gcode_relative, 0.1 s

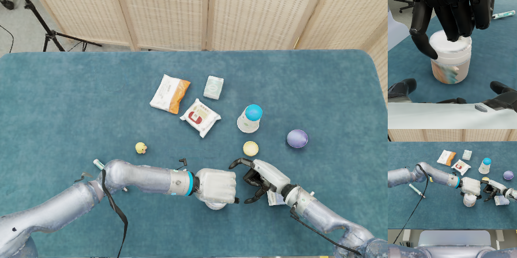R 370 -148 52, -35 85 -40, 92 40 3, 94, tips -18 79 127, -32 160 127, -32 79 85, -47 75 75, -63 69 70. L 338 -83 66, 0 0 -100, -26 -97 0, 65, tips 3 86 123, 20 142 139, 27 74 102, 42 71 88, 56 65 74. Camera 219 -23 846, 37 1 -93, 1 -100 0

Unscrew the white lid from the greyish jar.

T1 G91 G1 X-3.5 Y6.3 Z-2.6 A-0.1 B-0.2 C0.5 S91.3
T2 G91 G1 X0.0 Y0.0 Z0.0 A0.0 B0.0 C0.0 S18.3
